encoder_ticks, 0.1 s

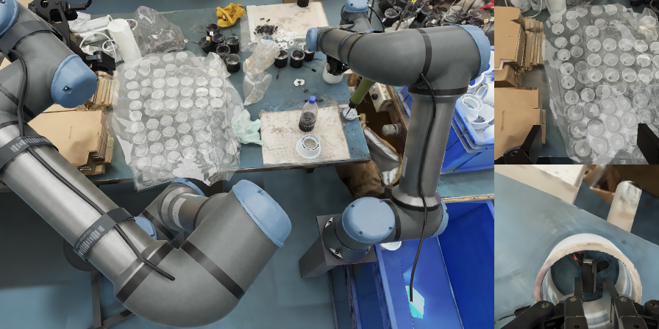R joints -88 -127 -85 -57 90 66, 691 -418 33, 0 0 -100, -91 -41 0, 22. L joints -44 -53 -110 -85 70 41, 373 363 430, 49 0 -87, 0 -100 0, 88. Camera -194 24 961, 46 -3 -89, -9 -100 -1
1041,597,1078,1397,3074,2802,22,1542,1445,795,1079,2839,2509,88

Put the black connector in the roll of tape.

1041,607,1088,1378,3074,2802,28,1542,1445,795,1079,2839,2509,88
